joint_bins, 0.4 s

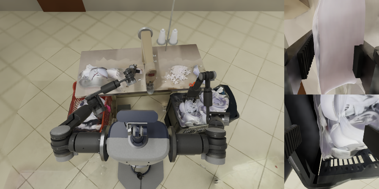R joints -59 64 89 -103 34 136 11, 438 -409 -11, -8 3 -100, 0 -100 -3, 74. L joints -139 -98 153 -81 -7 86 35, 695 51 93, 64 -12 -76, -74 15 -65, 33. Camera -177 -26 1200, 49 1 -87, 1 -100 -1

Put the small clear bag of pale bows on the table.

128 128 128 128 128 128 128 252 133 125 126 136 133 121 131 100
